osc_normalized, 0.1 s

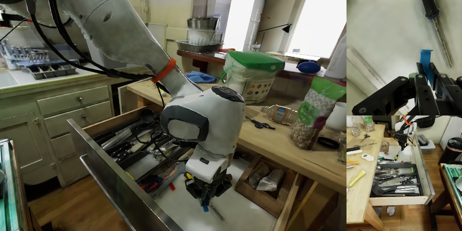R 496 -458 -123, 1 0 -100, 82 -58 1, 12. Camera 186 -619 335, 62 63 -47, 74 -67 6

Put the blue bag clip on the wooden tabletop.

[0.000, 0.000, 0.000, 0.000, 0.000, 0.000, 1.00]
